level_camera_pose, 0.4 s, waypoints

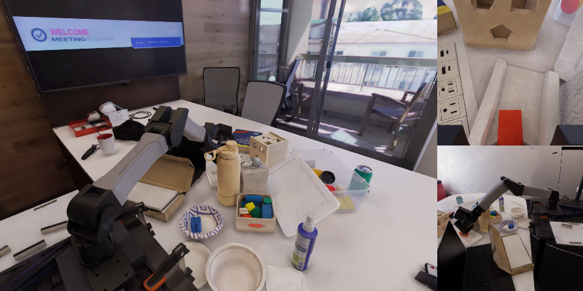R 32 548 852, 70 66 28, 46 -11 -88, 26. Camera 592, -1 44 90, 100 2 0
R508637463570566528546489412026

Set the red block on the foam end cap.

R508639462569567528547488412039
